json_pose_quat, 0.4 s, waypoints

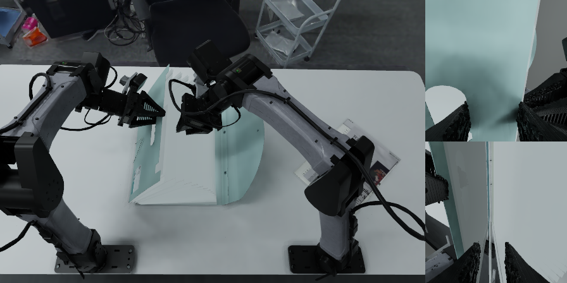R 290 74 214, -8 57 -82, 0 -82 -58, 25. L 336 145 196, -3 -88 -48, 1 -48 88, 42. Camera -33 15 809, 44 -2 -90, 0 -100 2
{"right": {"position": [0.290, 0.074, 0.214], "rotation": [0.302, -0.953, -0.013, 0.038], "gripper": 0.025}, "left": {"position": [0.336, 0.145, 0.196], "rotation": [0.510, 0.860, -0.004, -0.016], "gripper": 0.042}}

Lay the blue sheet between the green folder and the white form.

{"right": {"position": [0.303, 0.083, 0.221], "rotation": [0.328, -0.945, -0.013, 0.005], "gripper": 0.026}, "left": {"rotation": [0.509, 0.860, -0.005, -0.016], "gripper": 0.000}}
